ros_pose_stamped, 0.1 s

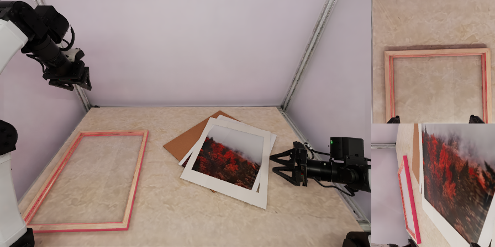R 268 -299 100, 49 78 -40, -15 -38 -91, 54. L 438 364 303, 44 1 -90, 1 -100 -1, 54. Camera -86 3 579, 77 0 -64, 0 -100 0
right_pose: {position: {x: 0.2677, y: -0.2988, z: 0.0999}, orientation: {x: -0.812, y: 0.201, z: -0.170, w: 0.521}}
right_gripper: {position: 0.0542}
left_pose: {position: {x: 0.4377, y: 0.3639, z: 0.3032}, orientation: {x: -0.975, y: -0.005, z: -0.224, w: 0.004}}
left_gripper: {position: 0.0539}

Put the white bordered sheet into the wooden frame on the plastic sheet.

right_pose: {position: {x: 0.2480, y: -0.3075, z: 0.0792}, orientation: {x: -0.811, y: 0.185, z: -0.142, w: 0.537}}
right_gripper: {position: 0.0546}
left_pose: {position: {x: 0.4377, y: 0.3640, z: 0.3032}, orientation: {x: -0.975, y: -0.005, z: -0.223, w: 0.004}}
left_gripper: {position: 0.0541}
